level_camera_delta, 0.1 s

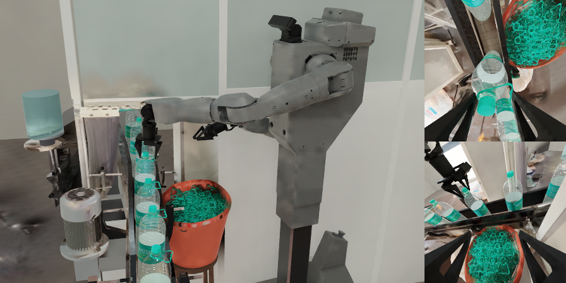R -75 701 1974, -88 35 -32, -22 30 93, 89. L -284 707 1751, -9 100 2, 99 9 -7, 65. Camera 1040, 0 34 94, 100 0 0

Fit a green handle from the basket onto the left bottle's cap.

R501502501 L502501501500500499495
